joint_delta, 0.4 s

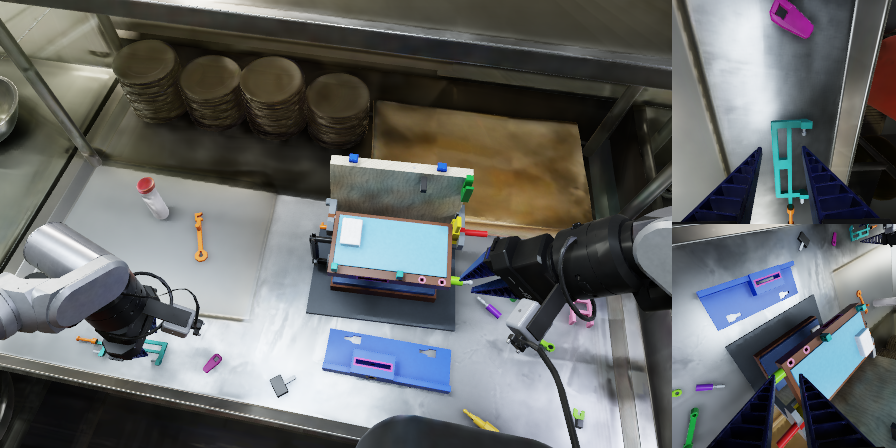R joints -97 -77 74 -99 52 -63 -31, 406 -92 206, 0 58 -81, 30 78 55, 26. L joints -64 105 -77 -109 -79 -65 -22, 272 426 31, -7 -5 -100, -100 -3 7, 42. Camera 95 54 851, 50 10 -86, 19 -98 0

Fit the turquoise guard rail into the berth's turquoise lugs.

R500500500500500500500501 L509489492505491514496501
